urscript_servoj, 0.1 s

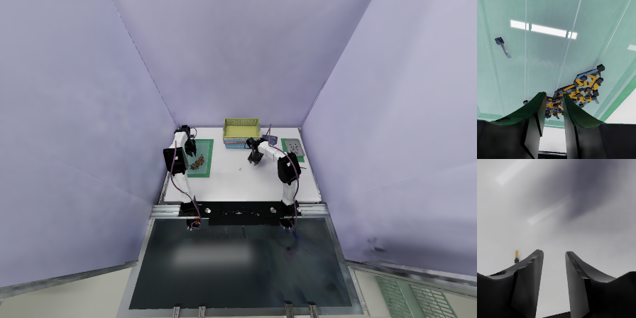R joints 29 115 91 -59 10 62, 336 -104 68, 19 -9 -98, -53 -85 -3, 29. L joints 8 127 106 -62 0 -4, 419 368 59, 13 3 -99, 22 -98 0, 18. Camera -169 17 954, 52 -1 -85, -1 -100 1
servoj([0.5127, 2.0076, 1.5892, -1.0380, 0.1672, 1.0848]) # right
rq_move(167) # right
servoj([0.1483, 2.2126, 1.8535, -1.0884, -0.0051, -0.0657]) # left
rq_move(200) # left

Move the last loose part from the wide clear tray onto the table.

servoj([0.6058, 2.1078, 1.7383, -1.1691, 0.1787, 1.2639]) # right
rq_move(163) # right
servoj([0.2148, 2.3206, 2.0651, -1.2010, -0.0106, -0.0889]) # left
rq_move(201) # left
